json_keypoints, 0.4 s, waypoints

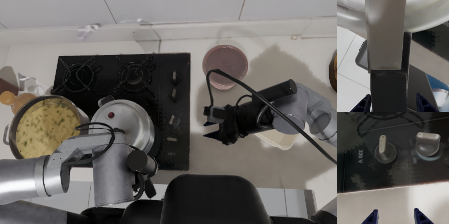R 297 -36 101, -7 72 -69, 99 -4 -15, 35. L 145 149 175, -1 3 -100, 53 -85 -3, 45. Camera 149 3 863, 26 11 -96, 3 -99 -10
{"right": {"points": [305.3, -123.3, 183.3, 269.4, -35.3, 105.0, 323.9, -37.7, 96.7]}, "left": {"points": [146.2, 145.9, 294.9, 162.5, 121.9, 174.0, 127.9, 177.1, 176.0]}}

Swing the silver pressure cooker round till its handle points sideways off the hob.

{"right": {"points": [305.4, -123.9, 183.7, 269.6, -36.0, 105.2, 324.4, -38.5, 97.0]}, "left": {"points": [167.8, 117.2, 295.0, 180.7, 104.6, 174.5, 151.2, 135.8, 175.7]}}
